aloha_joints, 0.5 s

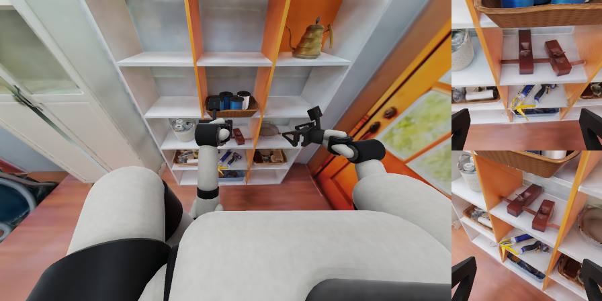R joints 18 38 32 -144 34 50 -37, 522 -237 -203, 77 51 -37, 55 -83 0, 89. L joints 10 -8 -22 -148 -15 82 6, 542 99 -190, 87 -3 -50, -3 -100 0, 89. Torso joints 638. Base. Camera 62 62 148, 70 0 -72, 0 -100 0
[0.178, -0.133, -0.385, -2.580, -0.268, 1.440, 0.107, 0.99, 0.309, 0.661, 0.553, -2.508, 0.592, 0.872, -0.643, 0.99, 0.638, 0.000, 0.000, 0.000]

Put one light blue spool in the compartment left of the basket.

[0.178, -0.133, -0.385, -2.580, -0.268, 1.440, 0.108, 0.99, 0.309, 0.661, 0.552, -2.508, 0.592, 0.872, -0.643, 0.99, 0.638, 0.024, 0.002, 0.002]
